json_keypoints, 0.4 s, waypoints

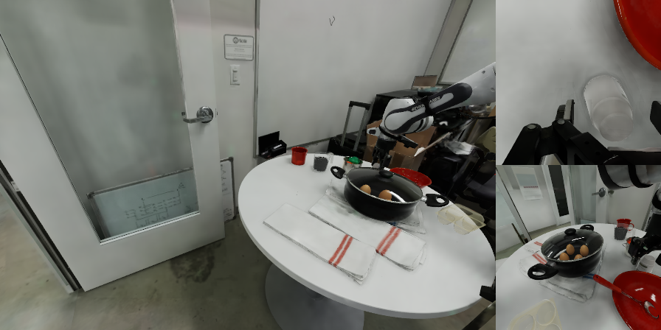R 666 -322 45, -1 2 -100, -70 72 2, 72. Camera 338 711 516, 72 -52 -46, -58 -81 1
{"arm": {"points": [667.9, -323.9, 164.8, 698.2, -354.8, 43.8, 634.3, -288.8, 45.8]}}

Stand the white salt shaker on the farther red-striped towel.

{"arm": {"points": [668.0, -325.9, 163.0, 699.9, -357.5, 42.7, 635.3, -292.5, 43.3]}}
